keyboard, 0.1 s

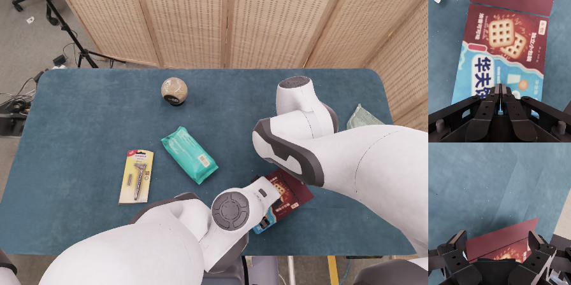R 263 759 190, 23 87 -43, 36 -49 -80, 85. L 128 767 77, 29 95 11, 61 -10 -78, 1. Camera 837, 0 93 36, 100 0 0

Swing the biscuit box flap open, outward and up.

R> d2 r1 w2 L> x1
